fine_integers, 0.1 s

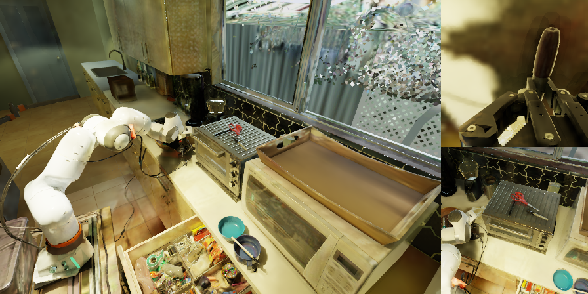R 678 427 16, 28 24 -93, -43 89 10, 19. Camera 301 -810 822, 40 76 -52, 89 -46 0
67842,42662,1601,-6020,27346,2571,1872

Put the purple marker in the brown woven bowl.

67445,42315,3572,-6029,27499,2529,25
